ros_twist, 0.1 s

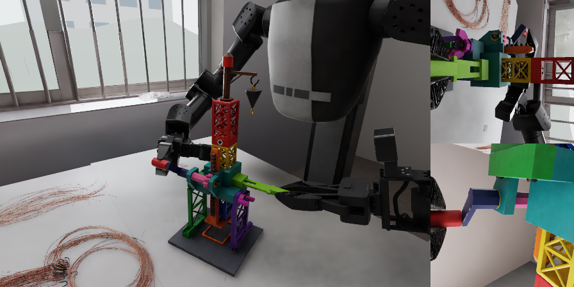R 496 -50 220, 59 78 22, -24 -9 97, 20. L 313 156 176, 35 -91 -24, -93 -36 0, 18. Camera 712 435 479, -57 -73 -38, -79 61 1

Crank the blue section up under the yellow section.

right_twist: {linear: {x: 0.019, y: 0.007, z: -0.106}, angular: {x: 0.00, y: 0.00, z: 0.00}}
right_gripper: {position: 0.007}
left_twist: {linear: {x: 0.000, y: 0.000, z: 0.000}, angular: {x: 0.00, y: 0.00, z: 0.00}}
left_gripper: {position: 0.003}
